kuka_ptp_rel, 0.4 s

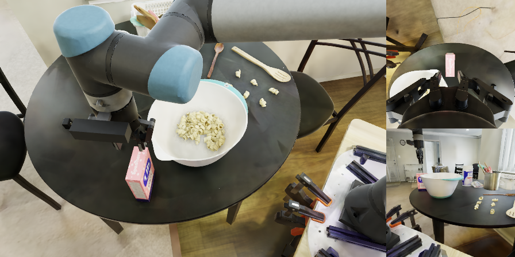R joints -165 -70 87 -107 -90 -105, 565 286 252, 0 0 -100, 87 50 0, 44. Camera 273 446 732, 34 -47 -82, -81 -58 0

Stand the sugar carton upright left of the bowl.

END
